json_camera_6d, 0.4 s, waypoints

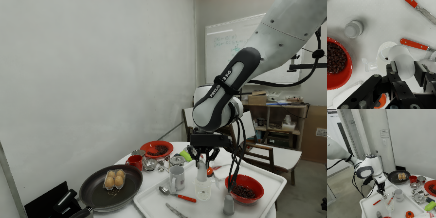R 166 242 675, 3 97 26, -99 -1 14, 31. Camera 606, -6 -97 -24
{"arm": {"position": [0.166, 0.242, 0.675], "rotation": [-0.138, 0.257, -0.957, -0.990, -0.008, 0.141], "gripper": 0.031}}

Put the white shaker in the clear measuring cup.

{"arm": {"position": [0.177, 0.250, 0.702], "rotation": [-0.040, 0.247, -0.968, -0.997, 0.050, 0.054], "gripper": 0.000}}
